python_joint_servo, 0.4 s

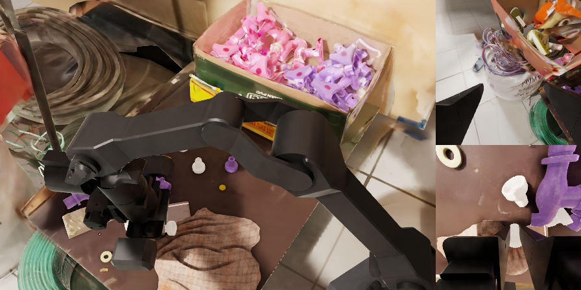R joints 45 132 103 -73 7 -6, 288 -46 16, -6 -23 -97, 79 -60 9, 10. L joints 0 70 75 -44 1 -1, 352 308 297, 78 -1 -63, 0 -100 2, 86. Camera -49 43 655, 54 -32 -78, -51 -86 0
right.servo_j([0.787, 2.310, 1.805, -1.277, 0.116, -0.105])
right.gripper.move(0.010)
left.servo_j([0.002, 1.215, 1.301, -0.767, 0.017, -0.009])
left.gripper.move(0.086)

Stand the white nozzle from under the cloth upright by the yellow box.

right.servo_j([0.788, 2.302, 1.884, -1.365, 0.116, -0.103])
right.gripper.move(0.005)
